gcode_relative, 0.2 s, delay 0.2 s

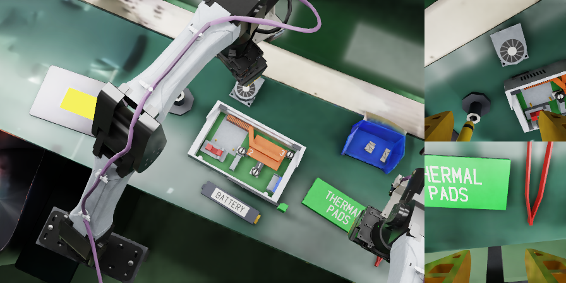R 218 -257 103, 0 0 -100, -11 -99 0, 39. L 420 105 153, 3 -1 -100, -48 -88 -1, 64. Camera 57 -7 1064, 22 9 -97, 39 -92 0

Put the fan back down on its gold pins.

T1 G91 G1 X0.0 Y0.0 Z0.0 A0.0 B0.0 C0.0 S39.5
T2 G91 G1 X2.8 Y-5.4 Z-17.2 A0.1 B-0.2 C2.3 S65.2
